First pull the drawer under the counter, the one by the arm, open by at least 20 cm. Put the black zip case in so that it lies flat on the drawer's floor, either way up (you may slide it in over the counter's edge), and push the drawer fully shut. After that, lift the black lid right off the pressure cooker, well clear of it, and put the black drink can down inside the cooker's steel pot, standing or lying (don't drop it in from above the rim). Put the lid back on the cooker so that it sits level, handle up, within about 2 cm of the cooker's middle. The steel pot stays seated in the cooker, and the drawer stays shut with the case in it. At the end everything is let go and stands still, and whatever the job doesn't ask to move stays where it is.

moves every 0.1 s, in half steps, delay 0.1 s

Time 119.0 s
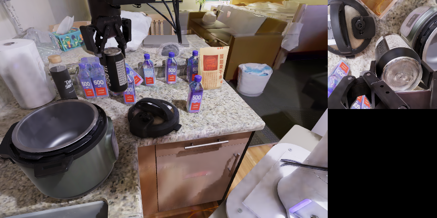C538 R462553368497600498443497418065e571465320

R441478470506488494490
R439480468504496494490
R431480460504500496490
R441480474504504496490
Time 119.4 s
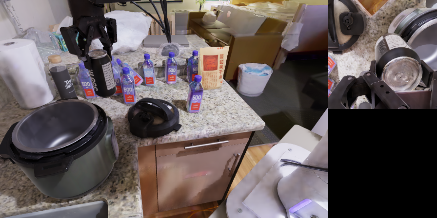C538 R455551359498600498449497414065e568466320

R439482470506504496490
R437484466506506494490
R429486458506506494490
R439486470506506496490
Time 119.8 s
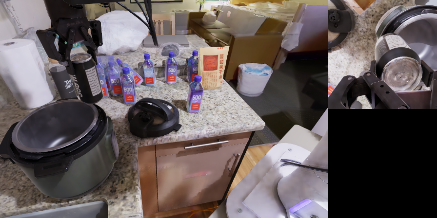C538 R447551350498600498450497414065e564467319

R435490468506506496490
R435494468504506496490
R429496460504506496490
R439494474504506496490
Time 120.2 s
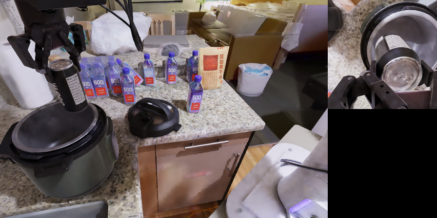C538 R440551341498600498450497413065e559470319

R445518480506506496490
R450540489506508496490
R452554491506508496490
R458570501506508498490
